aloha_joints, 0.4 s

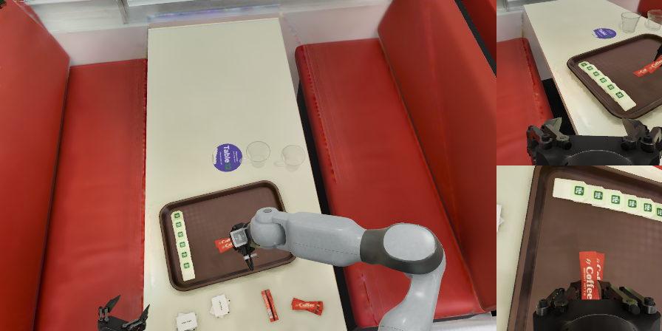R joints 32 68 -89 91 38 -27 -32, 496 73 52, 16 34 -92, 87 38 30, 24. L joints 117 -70 -71 -136 -23 32 31, 293 337 125, 79 -20 -59, -25 -97 -1, 89. Camera 61 -6 1308, 50 3 -87, 4 -100 -1
[2.047, -1.216, -1.247, -2.367, -0.404, 0.562, 0.539, 1.00, 0.562, 1.191, -1.556, 1.581, 0.670, -0.479, -0.551, 0.27]

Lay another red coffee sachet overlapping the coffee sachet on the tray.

[2.047, -1.216, -1.247, -2.367, -0.404, 0.562, 0.539, 1.00, 0.543, 1.212, -1.586, 1.563, 0.737, -0.475, -0.452, 0.15]
